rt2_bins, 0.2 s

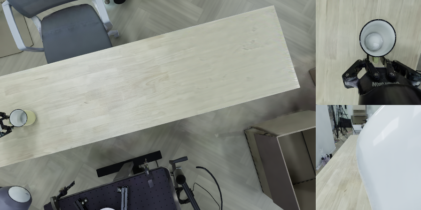R 636 371 47, 1 -23 -97, -100 -8 1, 44. Camera 441 -403 1097, 4 -2 -100, -30 -95 0

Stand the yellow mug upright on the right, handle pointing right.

0 128 128 128 128 128 128 123
